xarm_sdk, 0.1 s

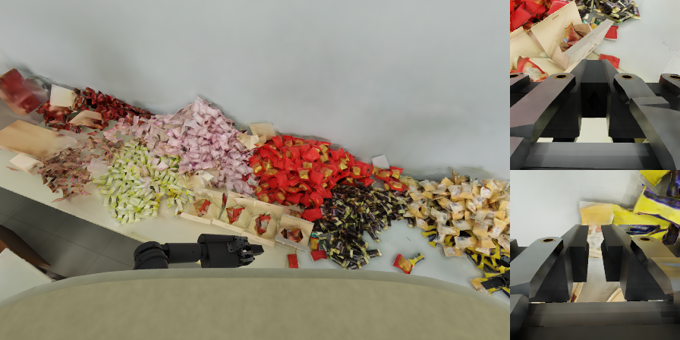R 295 -799 56, -1 -1 -100, 23 -97 1, 11. L 371 -14 153, 25 -72 -64, -94 -33 0, 0. Base. Camera 119 0 865, 64 -1 -77, 0 -100 1
right.set_servo_cartesian([294.5, -798.7, 55.8, 179.7, 0.5, 13.5])
right.set_gripper_position(121)
left.set_servo_cartesian([371.4, -14.4, 153.0, -179.8, -50.1, -71.0])
left.set_gripper_position(0)
base.move(0.0, 0.0, 0.0)

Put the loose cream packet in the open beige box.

right.set_servo_cartesian([290.1, -801.2, 39.1, 179.7, 0.6, 10.6])
right.set_gripper_position(34)
left.set_servo_cartesian([371.3, -14.5, 153.2, -179.9, -50.1, -70.9])
